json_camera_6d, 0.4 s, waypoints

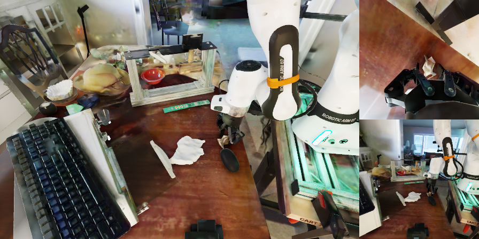R 199 83 759, 0 71 70, 46 63 -63, 56. Camera 610, 0 -71 -70
{"arm": {"position": [0.199, 0.083, 0.759], "rotation": [0.886, -0.325, 0.332, 0.464, 0.625, -0.627], "gripper": 0.056}}

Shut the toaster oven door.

{"arm": {"position": [0.202, 0.083, 0.760], "rotation": [0.880, -0.336, 0.337, 0.475, 0.615, -0.629], "gripper": 0.056}}
